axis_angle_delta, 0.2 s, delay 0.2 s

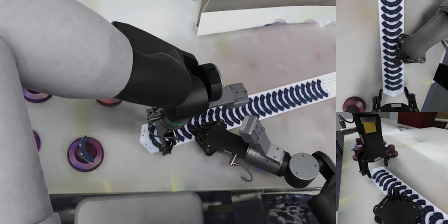R 328 -53 11, 48 77 -42, 85 -53 1, 0. L 314 39 32, 0 0 -100, -97 -26 0, 66. Camera 142 192 706, 30 -25 -92, -8 -97 24

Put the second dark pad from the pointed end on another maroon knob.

right position: -0.3 -0.3 -0.9; rotation: -0.55 0.79 -0.26 1.5
left position: -0.1 -0.2 -1.3; rotation: -0.48 0.54 -0.69 0.3; gripper: 6.5
